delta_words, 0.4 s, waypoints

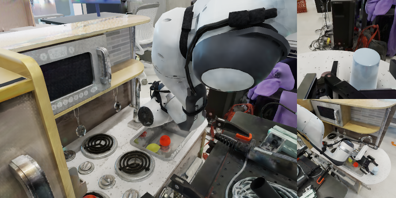R 174 478 820, 55 31 77, 82 0 -58, 82. Camera 524, 0 48 88, 100 0 0

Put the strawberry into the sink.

R left 6 up 28 near 15 tipnear 4 cw 1 tipleft 4 close 1
